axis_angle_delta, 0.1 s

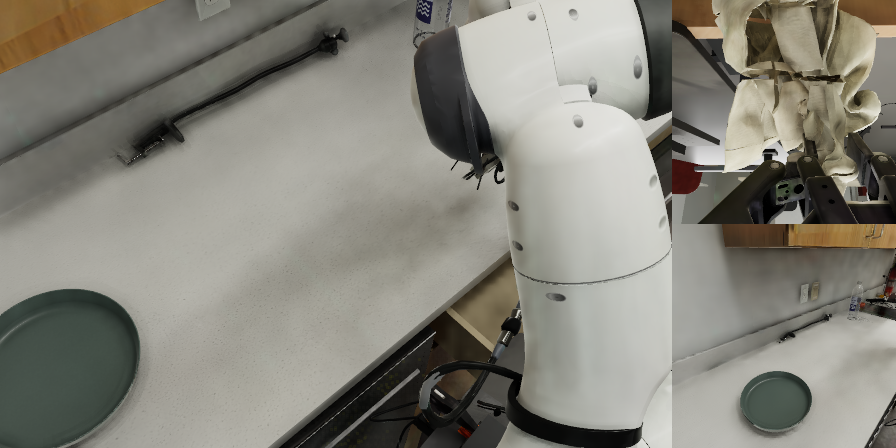R 188 -438 285, -75 11 -66, -13 -99 -2, 29. Camera 41 302 1113, 42 -46 -78, -74 -67 0

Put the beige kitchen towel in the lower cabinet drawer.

position: 1.6 -1.0 -4.4; rotation: -0.41 -0.90 0.15 3.2; gripper: 0.0
